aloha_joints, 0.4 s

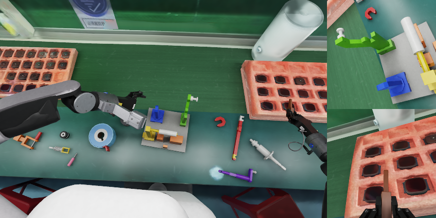R joints -39 47 41 -91 59 29 23, 389 -563 150, 85 5 -53, -10 -96 -26, 15. L joints -94 61 110 -121 -19 19 -36, 380 73 195, 27 -51 -82, -81 34 -47, 67. Camera 142 -32 841, 33 1 -94, 4 -100 0
[-1.635, 1.067, 1.926, -2.117, -0.340, 0.327, -0.624, 0.94, -0.689, 0.816, 0.716, -1.592, 1.027, 0.509, 0.402, 0.21]

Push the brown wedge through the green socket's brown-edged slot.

[-1.635, 1.067, 1.926, -2.117, -0.340, 0.327, -0.624, 0.95, -0.657, 0.862, 0.702, -1.566, 1.036, 0.504, 0.439, 0.00]
